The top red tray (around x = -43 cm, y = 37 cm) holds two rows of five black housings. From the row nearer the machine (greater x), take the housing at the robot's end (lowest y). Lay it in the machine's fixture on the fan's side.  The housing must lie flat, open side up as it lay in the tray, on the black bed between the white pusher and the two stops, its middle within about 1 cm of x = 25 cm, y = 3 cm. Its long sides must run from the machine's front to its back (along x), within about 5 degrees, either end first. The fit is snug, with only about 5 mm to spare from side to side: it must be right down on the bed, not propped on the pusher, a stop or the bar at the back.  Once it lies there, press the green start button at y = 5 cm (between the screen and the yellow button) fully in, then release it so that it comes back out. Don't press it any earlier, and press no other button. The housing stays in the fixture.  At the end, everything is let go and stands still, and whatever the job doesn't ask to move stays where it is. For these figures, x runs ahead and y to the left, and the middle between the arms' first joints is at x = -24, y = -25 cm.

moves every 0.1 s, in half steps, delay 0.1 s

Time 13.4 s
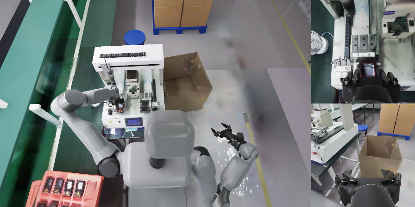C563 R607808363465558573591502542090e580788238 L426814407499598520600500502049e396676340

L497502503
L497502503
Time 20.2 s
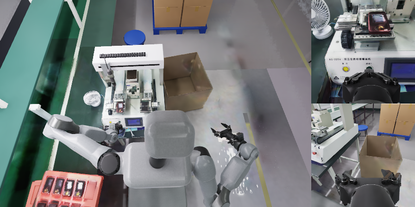C563 R607808363465558573591502542090e580788238 L421842383498574567600500503000e370713325

L507466445498500499540
L509464445498500499540e472490435
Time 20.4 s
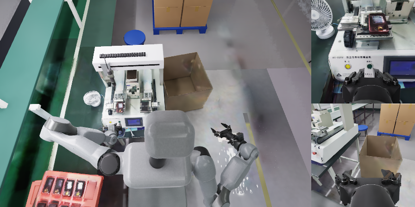C563 R607808363465558573591502542090e580788238 L421838378497574567600501503034e367711320

L509472450496500499540e475494438
L508474462499500497536
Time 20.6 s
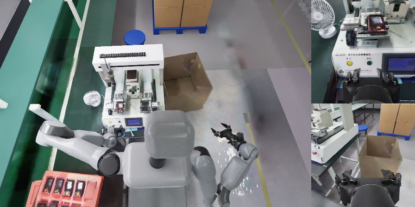C563 R607808363465558573591502542090e580788238 L421835373497575566600501503060e365710314

L506482474501500498521
L505490481499500497509
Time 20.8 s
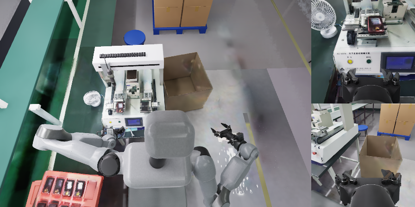C563 R607808363465558573591502542090e580788238 L421833371498575567600501503080e363709310

L504496489
L504498495
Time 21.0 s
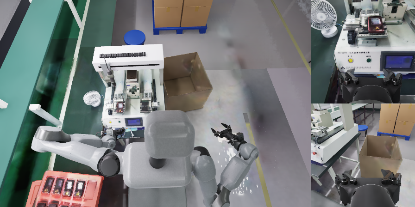C563 R607808363465558573591502542090e580788238 L421832369498575566600500503088e363709308

L504500495
L504502495
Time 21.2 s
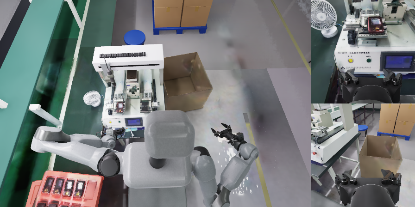C563 R607808363465558573591502542090e580788238 L421832369498575567600500503088e363709307

L506502496
L506500496
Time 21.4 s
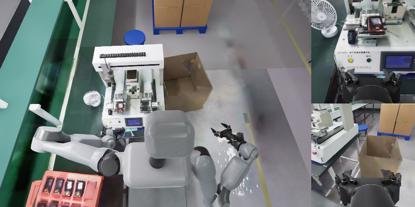C563 R607808363465558573591502542090e580788238 L421832369498575566600500503088e363709307

L503500497
hold
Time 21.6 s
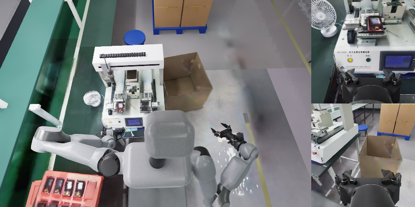C563 R607808363465558573591502542090e580788238 L422832368498575566600500503088e362709307

hold
hold
